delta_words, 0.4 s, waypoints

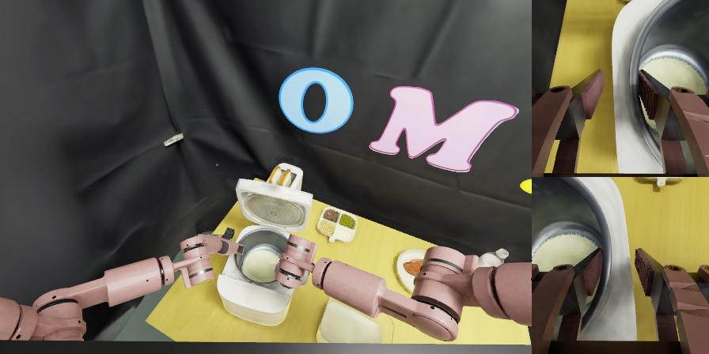R 99 818 382, 15 86 48, 93 4 -36, 36. L -104 820 463, 20 86 47, 93 -3 -36, 38. Base. Camera 975, 0 71 70, 100 0 0

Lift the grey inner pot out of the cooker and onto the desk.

R right 2 down 2 near 1 tipaway 0 close 5 L left 5 down 2 away 1 tipaway 0 close 6 B500500504
